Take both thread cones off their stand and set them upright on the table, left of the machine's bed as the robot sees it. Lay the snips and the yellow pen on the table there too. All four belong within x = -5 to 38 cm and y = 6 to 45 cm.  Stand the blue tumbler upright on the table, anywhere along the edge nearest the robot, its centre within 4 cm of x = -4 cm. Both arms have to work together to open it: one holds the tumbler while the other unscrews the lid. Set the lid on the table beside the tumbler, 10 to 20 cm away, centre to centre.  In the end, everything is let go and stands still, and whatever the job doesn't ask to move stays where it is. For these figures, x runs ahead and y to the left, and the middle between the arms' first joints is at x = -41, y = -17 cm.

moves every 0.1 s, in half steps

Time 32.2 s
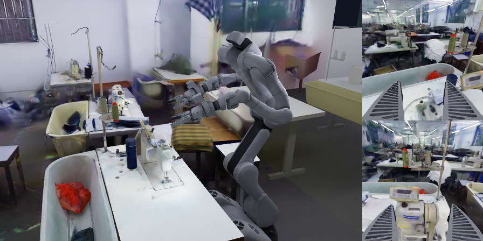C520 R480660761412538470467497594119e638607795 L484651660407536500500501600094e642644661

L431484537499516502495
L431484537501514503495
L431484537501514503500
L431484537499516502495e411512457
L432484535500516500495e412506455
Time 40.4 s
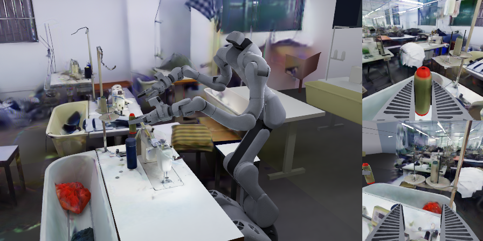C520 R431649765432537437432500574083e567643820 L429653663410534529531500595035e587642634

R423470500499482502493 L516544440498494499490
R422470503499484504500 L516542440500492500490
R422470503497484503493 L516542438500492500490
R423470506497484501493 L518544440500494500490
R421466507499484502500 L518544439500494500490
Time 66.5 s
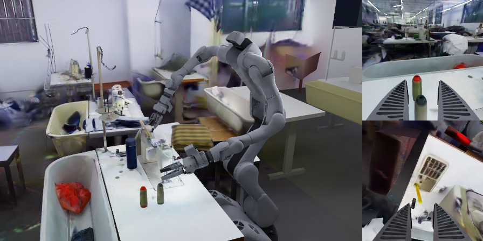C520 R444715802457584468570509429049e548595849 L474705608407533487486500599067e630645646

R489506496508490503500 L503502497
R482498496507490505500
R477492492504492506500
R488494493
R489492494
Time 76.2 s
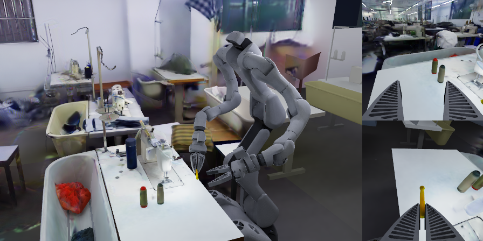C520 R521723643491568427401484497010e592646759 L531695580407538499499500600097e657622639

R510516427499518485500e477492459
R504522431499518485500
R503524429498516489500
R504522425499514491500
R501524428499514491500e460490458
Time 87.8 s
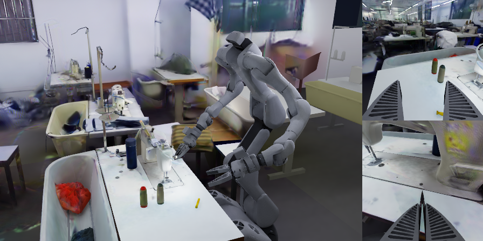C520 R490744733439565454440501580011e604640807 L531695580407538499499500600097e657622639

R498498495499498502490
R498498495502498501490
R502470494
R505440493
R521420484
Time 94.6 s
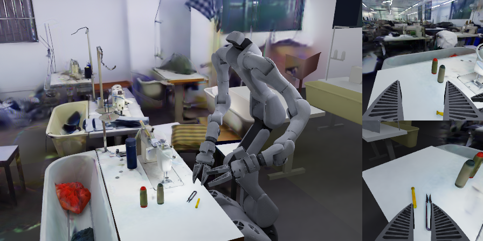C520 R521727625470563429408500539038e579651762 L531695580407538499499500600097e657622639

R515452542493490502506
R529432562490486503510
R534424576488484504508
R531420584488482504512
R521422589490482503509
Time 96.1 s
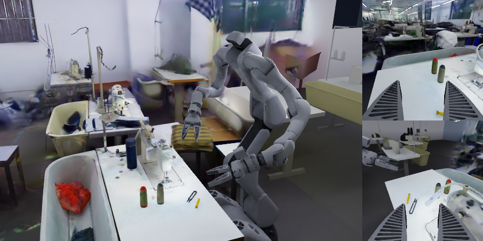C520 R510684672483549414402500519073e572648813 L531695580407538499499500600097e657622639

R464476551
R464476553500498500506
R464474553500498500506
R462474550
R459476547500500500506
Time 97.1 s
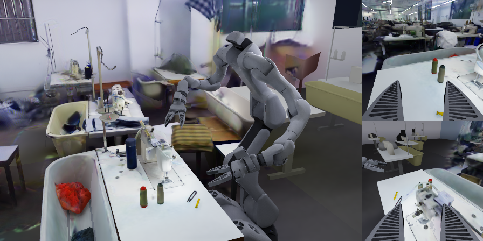C520 R485672694482550415402501522086e562644820 L531695580407538499499500600097e657622639

R426482511505512498500
R421488501507514498500
R421488494507514498500
R419488487507514498500
R421492482507516498500
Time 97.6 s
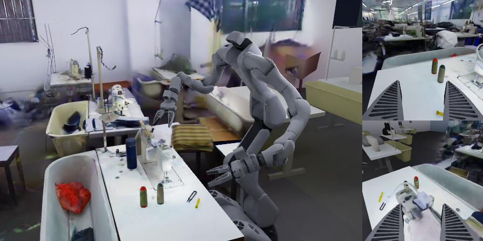C520 R467671695474557422406502533086e547646810 L531695580407538499499500600097e657622639

R420490479509516499500
R420492479511516498500
R416488480512516496500
R415488482512516496500
R413488481515516495500
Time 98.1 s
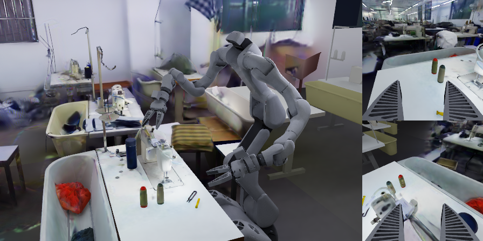C520 R450672689468566432411502545086e529644794 L531695580407538499499500600097e657622639

R416490480518516492500
R403488490522518491500e358398482
R387486499527520491500e362386464
R379480500527522491500e375380441
R387466499520518497500
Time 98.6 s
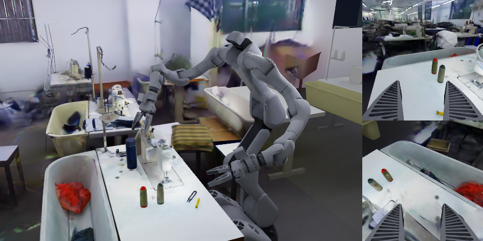C520 R433675687469581451417502556086e502624785 L531695580407538499499500600097e657622639

R413476504517518494500
R439504516523520485500
R448512536523520485500e454416451
R461508543518518485500
R469510544513518488500
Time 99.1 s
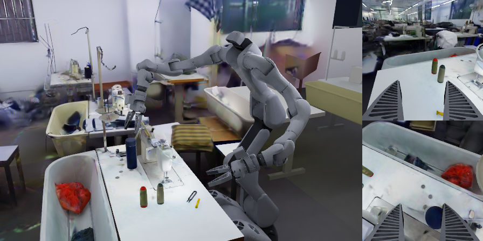C520 R422679695475592471427501568086e491607773 L531695580407538499499500600097e657622639

R482514536512514490500
R490516528510510491500
R491504514506506496500
R495502509504504495500
R496508511504504495500e491470495
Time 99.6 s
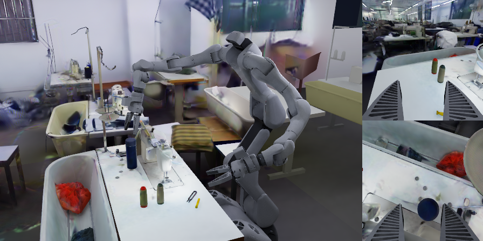C520 R421684701480596480432501573086e490601768 L531695580407538499499500600097e657622639

R493504512504506495500e491470497
R484494509503506499500
R488494504503504499500
R495502502
R495504509503502499500e494480500
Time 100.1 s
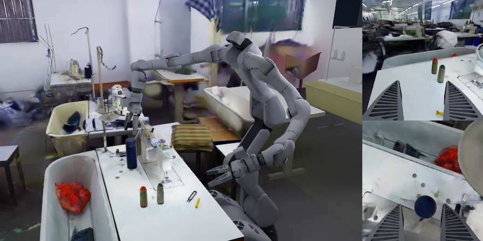C520 R420686704483597484434501575086e488597766 L531695580407538499499500600097e657622639

R494506511503504497500e494476500
R485492505
R489488496
R497496497
R497498497
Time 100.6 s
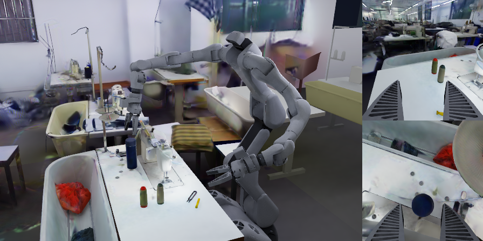C520 R419686705483597485435501576086e488595766 L531695580407538499499500600097e657622639

hold
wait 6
R499526504
R500550506
R506572507
R509582505
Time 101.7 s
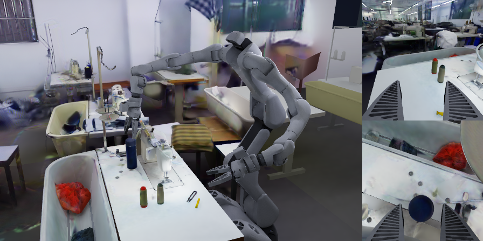C520 R418694705482597484436500577086e489598766 L531695580407538499499500600097e657622639

R508554503
R508540501e505506493
R504542500
R502524494
R501510496
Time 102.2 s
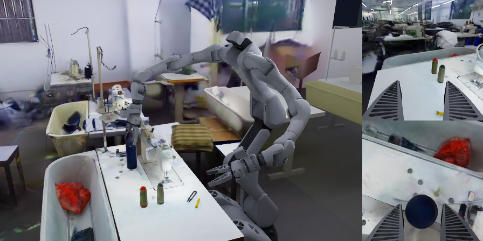C520 R419703705483597484436501577086e490601765 L531695580407538499499500600097e657622639

R504510501503500499475
R506508502503500499475
R506504500502500501488
R505504504500500500491
R507504498499500497491
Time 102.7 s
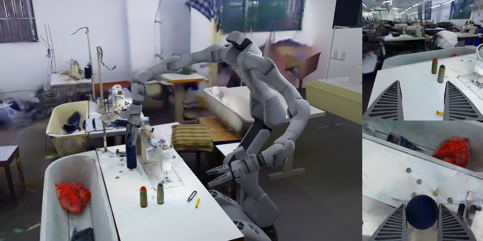C520 R419704706482597485436500577071e490601765 L531695580407538499499500600097e657622639

R505504498499500497491
R504500500
R506496500
R506476496499496504490
R506456489495492507490
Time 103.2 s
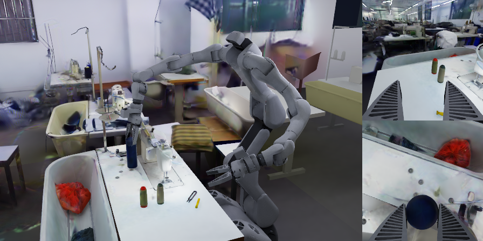C520 R420701705482597484434500575071e489600767 L531695580407538499499500600097e657622639

R505438487493486506490e481462551
R505430487497484503490e481450534
R494404476496482505490
R500396472499480504490
R495436490501488503490
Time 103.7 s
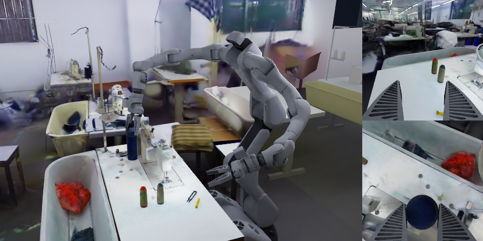C520 R422684700484596478424502565071e486590773 L531695580407538499499500600097e657622639

R492474497
R494496504
R494496504
R494496504
R495496502
R497498503
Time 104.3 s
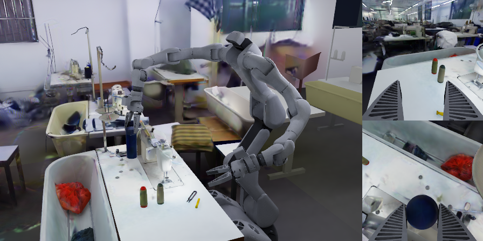C520 R422682700483596478424501564071e486588772 L531695580407538499499500600097e657622639

hold
hold
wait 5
R505470491499492502490
R511442483497482501490
R505450487497486501490
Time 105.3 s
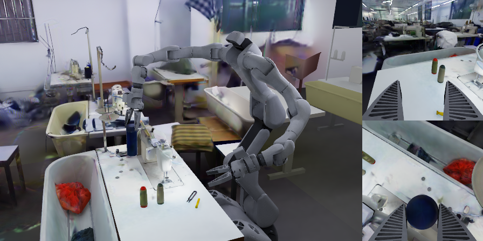C520 R423676698484596476419501559070e485584773 L531695580407538499499500600097e657622639

R504448489499486502490
R507440488499482502490e495442502
R508426479497480501490e496430500
R499436478497486503490
R500436477497484503490
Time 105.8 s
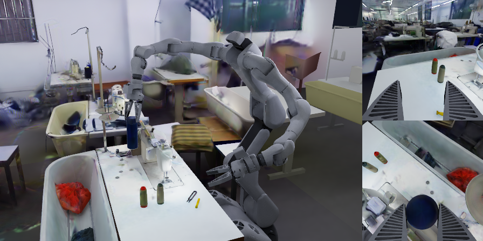C520 R425662695487596474412501547070e484573774 L531695580407538499499500600097e657622639

R507436481499480502490
R510424474497478503490
R508444479497486503490
R514448484497484503490e504450506
R524442486499480502490e507444509
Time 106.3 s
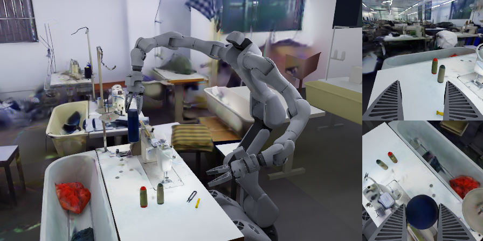C520 R428649692491595471406501533070e485563775 L531695580407538499499500600097e657622639

R530422475495478502490
R520446482497484503490
R533466497499486502490 L501504520500506500500
R553470500499484502490 L503508539502510501500
R566466499497482501490 L505512549500512500500
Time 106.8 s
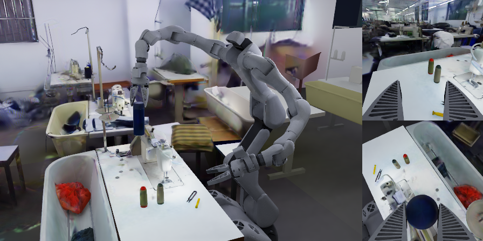C520 R438637690494595468402500518070e487554780 L531695584407537503504500600097e658622640

R572476501496486499490 L507514550500512500500
R574490506496488499490e511476547 L507512551500512500500
R575498510498490499490e511478545 L507512550500510500500
R571496509497490501490 L507512551500512500500
R574496508498490499490 L506512553500512500500
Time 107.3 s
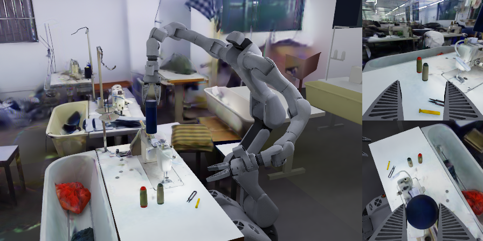C520 R457636691497594466400500508070e489550790 L532698597408537512513500599097e658622641

R575500510498490499490 L507512551500512500500
R573500510498490499490 L508512554500512500500
R575500510498492499490 L507512551500512500500
R576500509498492499490e514484531 L506512553500512500500
R576500509498490499490e515482529 L507512551500512500500
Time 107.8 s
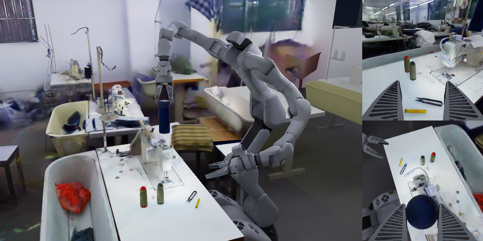C520 R476637694500594465400500500070e491549797 L533700609409536522523500597097e659622642

R572498507496490500490 L506512553500512500500
R572500507496490499490 L507512551500512500500
R574510508 L504510553500512500500
R573516505 L504510553500512500500
R573520505 L504510553499512502500
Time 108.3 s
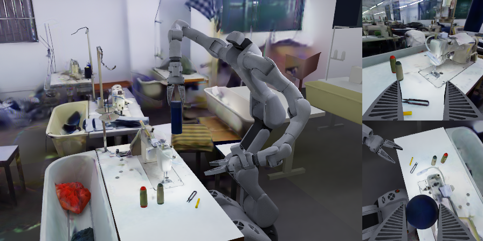C520 R493639696502593464400501495070e493547802 L534703621412536531533500595097e659623643

R563536504502504501490 L502512552499512502500
R552550502503510499490 L500512551500510500500
R547556500503512499490 L497510550500510500500e498496493
R535564498505518498490 L497510550500510500500e496496492
R523574496506522496490 L497510548500510500500
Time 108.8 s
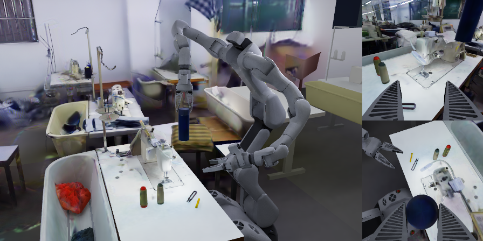C520 R503651697498594467400500507070e492548799 L534706634415536538541499591097e658624642

R517576495505524498490 L497510548499510502500
R514578497506524496490 L493510549499510502500
R510580495506526496490e477550464 L491510548499510502500
R505580493508526496490e478556462 L491510548500508500500
R508582495506526496490 L488508549499508502500
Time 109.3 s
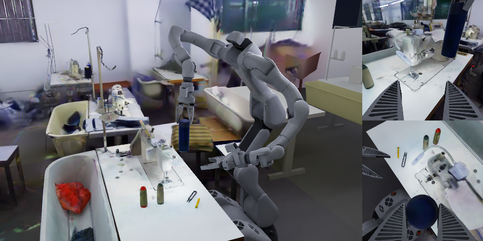C520 R503670695491596472404500529070e488557791 L533709646418535545548500588097e656626643

R508580495506526496490 L487510548499508502500
R509582499507528494490 L485508546499508502500
R506582496506526496490 L482508549500508500500
R507584498506522496490 L480510554499510502500
R510566502503516497490e496524464 L484510543500508500500
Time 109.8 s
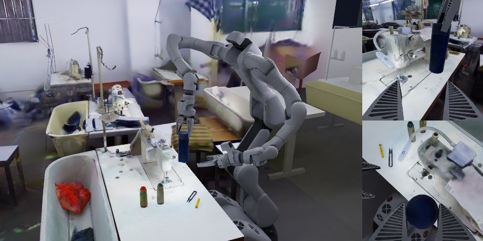C520 R503688694488597478412500548070e485568783 L529712659422535551555500584097e654629644

R509558503503512497490e497512469 L479512546499506502500
R505552498503512499490 L474516559500508500500
R501548496501510498490 L474512554502508501500
R508542503501508496490 L475510546499506502500
R504534501501506498490e499502478 L479512541499506502500
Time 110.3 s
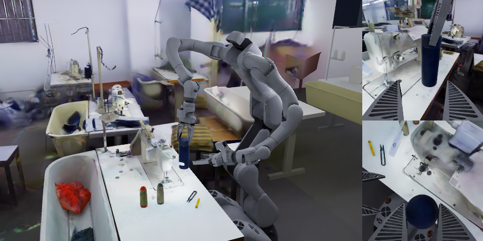C520 R503699695487597481417500556070e484572778 L524715672425535557560500580097e650633645

R503528499501504498490e501492475 L482510536
R501518496501504498490 L486508527500504500500
R499510497 L491506518e491504495
R501510503 L493506514
R505510504e502486484 L493506514500502500500
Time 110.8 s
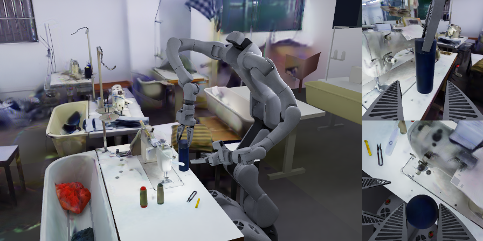C520 R503702694487597481418500557070e484571775 L522716678426534559562500578097e648635645

R506508502e501482481 L493506514
R501502498 L494506511
L496504511500502500500
R502504501 L496504511
R502504501e501488485 L496504511
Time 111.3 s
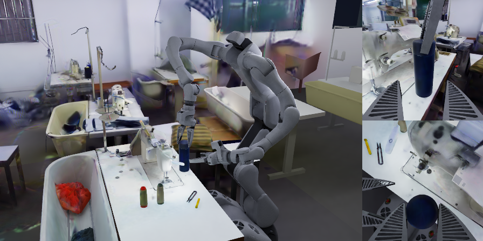C520 R503703694488597481418501557070e485569773 L520717681427534560563500577097e646636646

R502506501e501486485 L497506509
L498504506
L499504502
hold
hold
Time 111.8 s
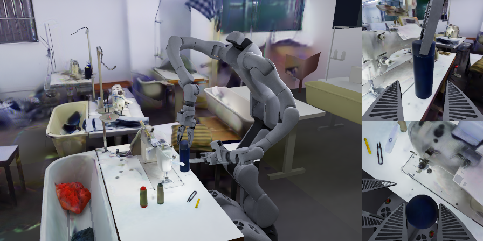C520 R503703694488597481418501557070e485568772 L520717681427534560563500577097e646637646

hold
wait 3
L478510520
L456522537
L464512523
L463512520
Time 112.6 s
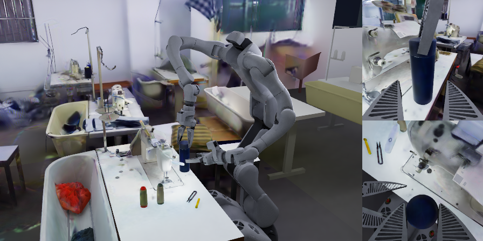C520 R503703694488597481418501557070e485568771 L514721687427534560564500577097e641640648

L459518530
L459514530
L463510520
L470510519
L476510514
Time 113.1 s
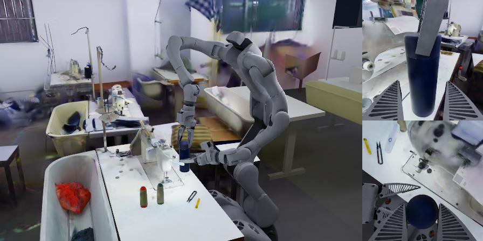C520 R503703694488597481418501557070e485568771 L506725694427534560564500577097e635644650

L481508512
L486504508
L489502507
L492504505
L491504507
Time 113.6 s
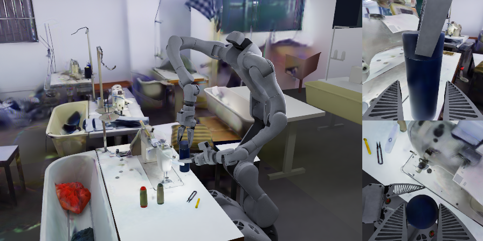C520 R503703694488597481418501557070e485568771 L503726696427534560564500577097e632646651

L489504507
L489504507
L492504505
L494504504
L497502501500502500460
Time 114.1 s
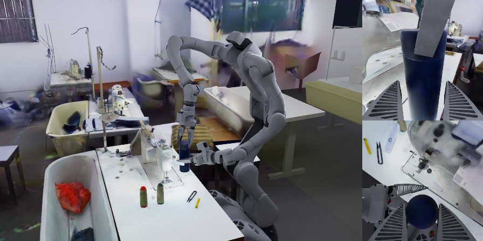C520 R503703694488597481418501557070e485568771 L501727697427534560564500577088e631647651

L498500499500502500460
L500498500500502500474
L500498500500500500479
L500498500500500500479
L500498500500500500479
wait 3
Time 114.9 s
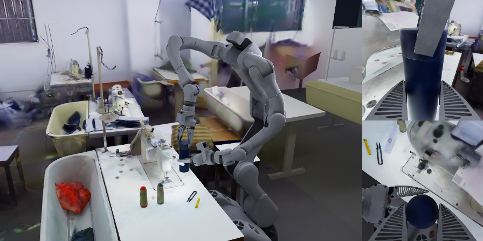C520 R503703694488597481418501558070e485567771 L501727697428534560564500577074e630647651

hold
R500496500500494500490 L500496500
R500492500500488500490 L500494500
R498494499499478502490 L500496500
R499498497499470502490
R499498497500466500490
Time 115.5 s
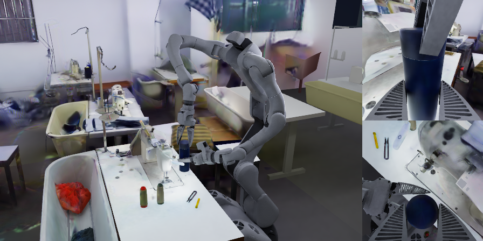C520 R504703695491597480410501543070e485564771 L501726698428534560564500577074e631647651

R499498497500464500490
R499498497499462502490
R501498498499462502490
R501498498500464500490e501496503
R500498500500464500490e499498504
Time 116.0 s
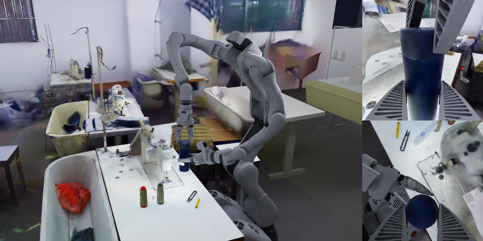C520 R504702694497597478401500512070e486561771 L501726697428534560564500577074e631647651

R500498500500464500490
R501498498500464500490
R500498500500464500490
R500500500500464500490
R500500500500464500490
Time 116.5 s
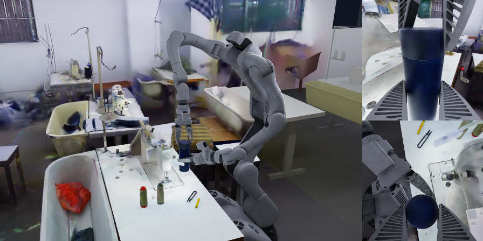C520 R504702694504597478401500483070e486559770 L501726697428534560564500577074e631647651

R500498500500464500490
R500498500500464500490e500502500
R500500500500464500490e500504500
R501500498500466500490
R501500498500464500490
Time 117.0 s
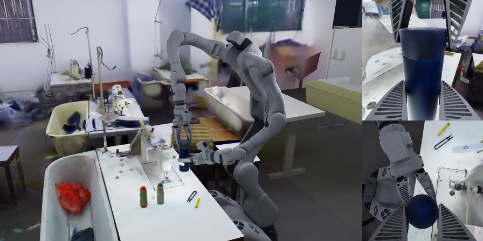C520 R504702695512597481413500450070e486558769 L501726697428534560564501577074e631647651

R503500499500464500490
R503498499500464500490
R503498499500470500490
R503498499500474500490e500504500
R501496498500480500490e499504504
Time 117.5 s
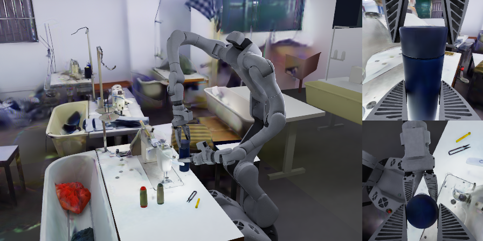C520 R504702695516598485430500429070e487557766 L501726697428534560564500577074e631647651

R503494499498484499490
R503490499498488499490
R503486499498490499490
R501480498500492500490
R501476498500494500490
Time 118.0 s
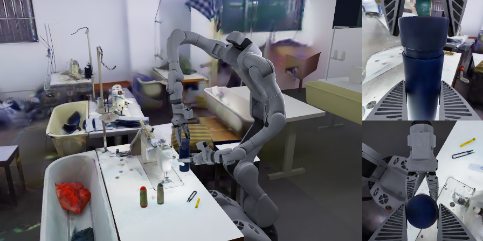C520 R504699695517597486435500424070e487556767 L501726697428534560564500577074e631647651

R501470498500494500490
R503468499500494500490
R501474498
R501478498498496499490
R501480496
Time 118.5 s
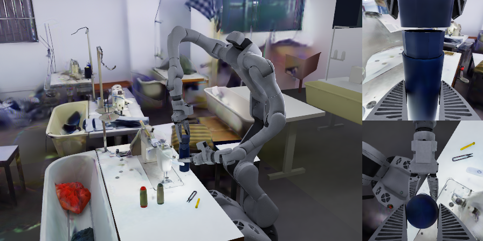C520 R504693695518597487438501422070e488551768 L501726697428534560564500577074e631647651

R500482496
R500484496499496502490
R500484494
R500486496e499498508
R499486497e498500510
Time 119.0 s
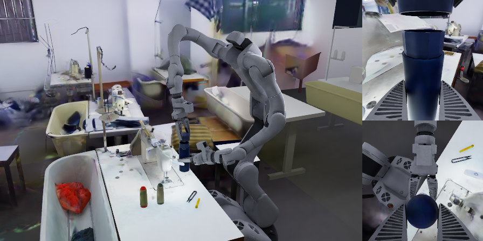C520 R504689695518598487439501421070e489549769 L501726697428534560564500577074e631647651

R499490497
R499494497
R499496497
R499498497
R497498497
R497498497
R499498497
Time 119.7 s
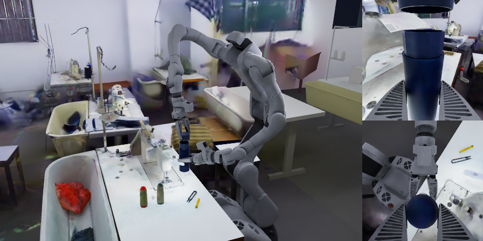C520 R505689695518597487439500421070e489549771 L501726697428534560564500577074e631647651

hold
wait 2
R492500527500510500490 L500502500
R484498556500524500490 L500504500
R489498547501520498490
R490496545501520498490 L497498501
